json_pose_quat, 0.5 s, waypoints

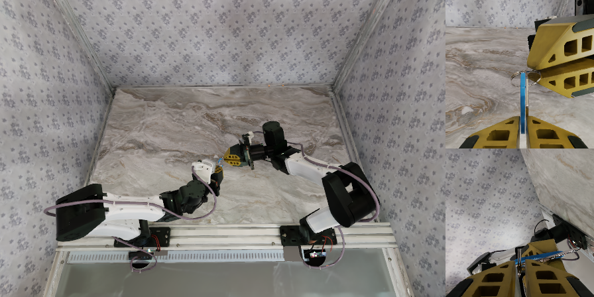R 235 -11 179, -6 98 -21, -39 -22 -90, 5. L 204 19 150, 81 -54 -24, -49 -84 23, 2. Camera -177 0 947, 51 0 -86, -1 -100 -1
{"right": {"position": [0.235, -0.011, 0.179], "rotation": [0.611, -0.766, 0.134, 0.148], "gripper": 0.005}, "left": {"position": [0.204, 0.019, 0.150], "rotation": [0.248, 0.775, -0.138, 0.565], "gripper": 0.002}}

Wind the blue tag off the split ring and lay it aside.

{"right": {"position": [0.226, -0.011, 0.177], "rotation": [0.677, -0.694, 0.245, 0.025], "gripper": 0.000}, "left": {"position": [0.209, 0.031, 0.142], "rotation": [0.343, 0.678, -0.272, 0.590], "gripper": 0.000}}
